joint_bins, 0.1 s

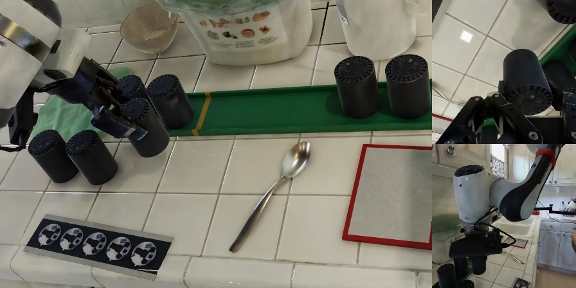R joints 27 36 6 -107 -37 138 119, 565 287 110, 20 -30 -93, 85 53 2, 60. Camera 0 -202 708, 60 39 -70, 24 -92 -31

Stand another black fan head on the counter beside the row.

131 130 129 130 128 127 130 57
